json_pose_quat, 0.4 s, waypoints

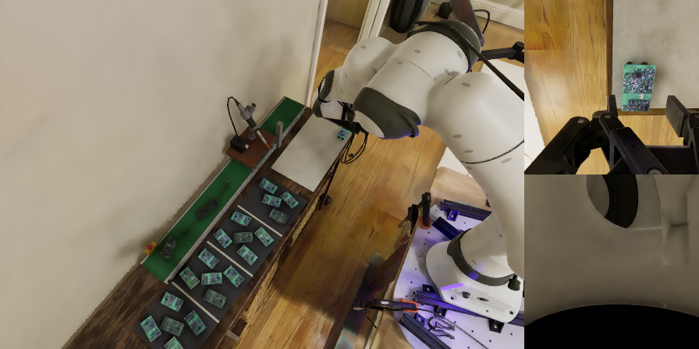R 442 -397 65, -1 -19 -98, 100 -5 0, 51. Camera 311 430 993, 27 -43 -86, -85 -53 0
{"arm": {"position": [0.442, -0.397, 0.065], "rotation": [0.068, 0.719, 0.688, -0.070], "gripper": 0.051}}

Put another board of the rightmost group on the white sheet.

{"arm": {"position": [0.448, -0.303, 0.081], "rotation": [0.061, 0.709, 0.700, -0.063]}}
